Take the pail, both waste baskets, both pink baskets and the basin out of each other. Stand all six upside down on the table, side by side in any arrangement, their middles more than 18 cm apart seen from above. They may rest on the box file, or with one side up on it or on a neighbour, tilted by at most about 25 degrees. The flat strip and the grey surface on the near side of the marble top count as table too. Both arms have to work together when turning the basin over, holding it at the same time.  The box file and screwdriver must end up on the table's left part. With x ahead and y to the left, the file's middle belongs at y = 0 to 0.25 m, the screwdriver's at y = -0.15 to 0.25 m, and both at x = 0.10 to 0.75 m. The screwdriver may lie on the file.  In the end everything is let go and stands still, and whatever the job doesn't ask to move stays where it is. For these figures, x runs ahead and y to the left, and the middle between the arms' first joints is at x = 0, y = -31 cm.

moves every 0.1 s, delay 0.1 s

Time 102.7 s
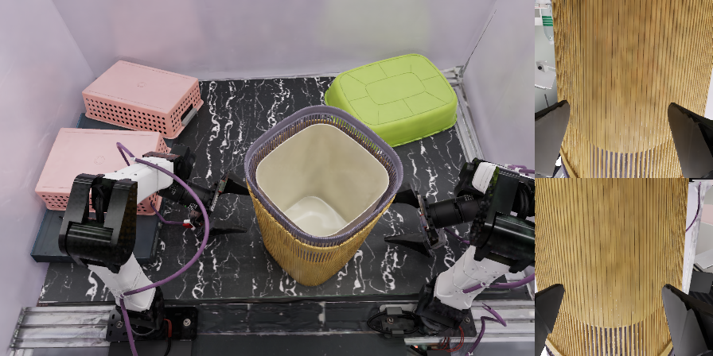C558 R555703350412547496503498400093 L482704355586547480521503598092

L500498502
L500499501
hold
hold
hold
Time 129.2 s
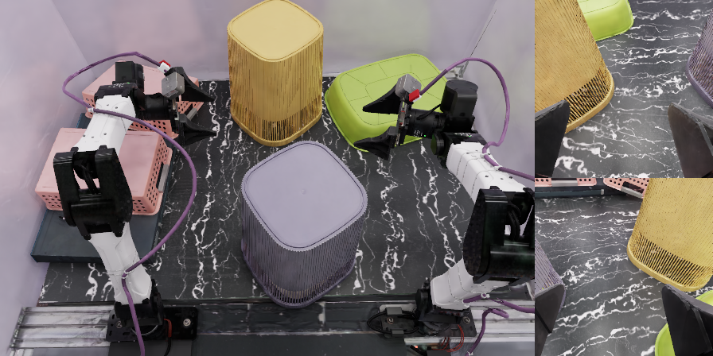C558 R544677394406510532531489595093 L462680406598515513511512401093

R515541421484513488500 L504524415490503515500
R512546419483513488500 L509527414490503515500
R510548418482512488500 L512528416490504515500
R508550419481512488500 L514529420490504515500
R506551420480512489500 L513530425490502515500
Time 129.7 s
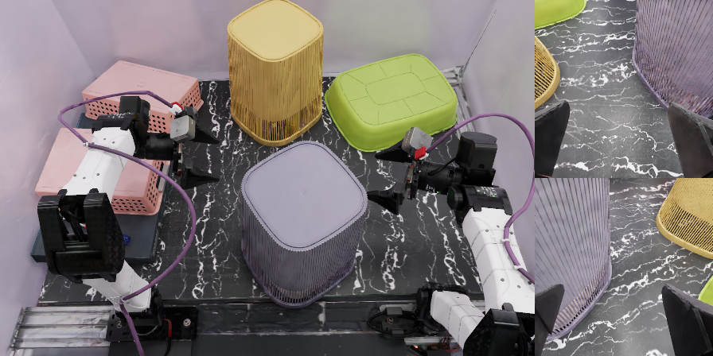C558 R545679363410520540538487592093 L466683377596527506504509400093

R502549432480510491500 L511529437490500512500
R499546444480509493500 L509527447491498510500
R498541463480507495500 L504522467492496508500
R500538475480507496500 L501522478492495507500
R504533489482508497500 L497520490492495507500
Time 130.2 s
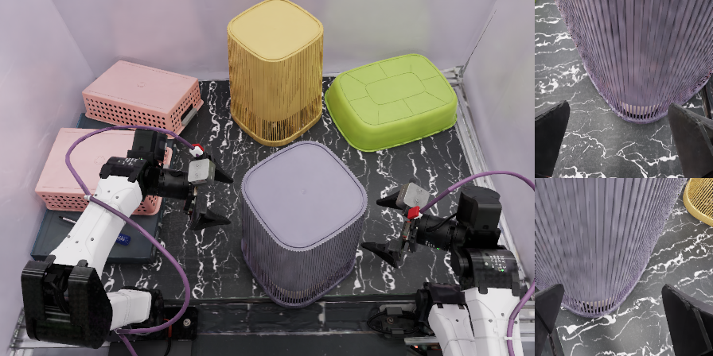C558 R543685340414526543541486590093 L474687355594534500498507400093

R507529497484508496500 L494520494492495506500
R508527501486507496500 L493518496493495506500
R508525501488506496500 L493518495493496506500
R508525501488506496500 L492519495494496506500
R507524501489506497500 L492519494494496506500
